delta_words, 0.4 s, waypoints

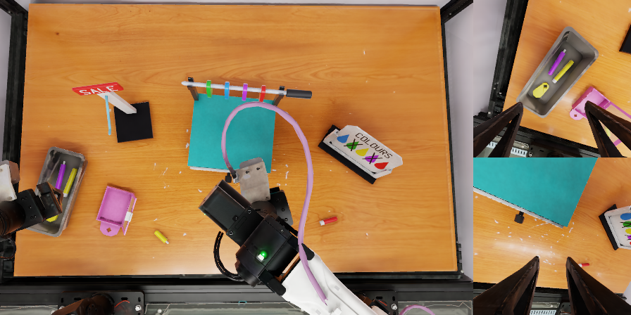R 64 613 -36, 13 96 27, 94 -20 26, 36. L -414 641 -46, -7 98 18, 93 0 38, 88. Camera 755, 2 100 8, 100 -2 0

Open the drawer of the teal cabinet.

R left 70 down 45 away 15 tipaway 20 cw 18 tipleft 12 open 1 L down 1 tipaway 0 open 1
